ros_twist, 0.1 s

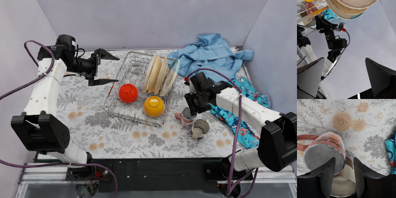R 257 -184 85, 31 11 -94, 34 -94 0, 34. L 333 167 307, 28 -76 -59, 87 -6 48, 80. Camera -128 22 849, 52 2 -86, 0 -100 -2

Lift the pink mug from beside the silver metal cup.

right_twist: {linear: {x: 0.001, y: 0.001, z: -0.022}, angular: {x: -0.02, y: 0.02, z: 0.00}}
right_gripper: {position: 0.034}
left_twist: {linear: {x: 0.000, y: 0.000, z: 0.000}, angular: {x: 0.00, y: 0.00, z: 0.00}}
left_gripper: {position: 0.080}
